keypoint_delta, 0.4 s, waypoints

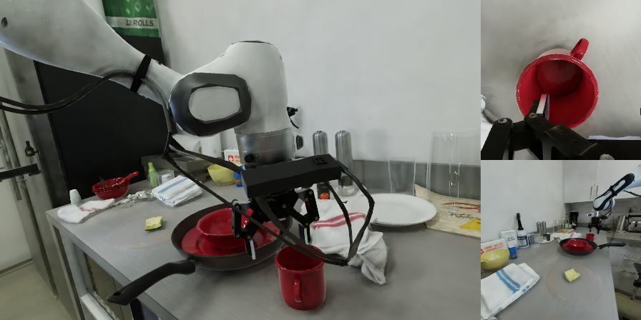R 32 269 449, 1 100 -1, -98 1 -18, 85. Camera 373, -3 21 98, 99 14 0

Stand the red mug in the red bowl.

R500504503498500502499498500
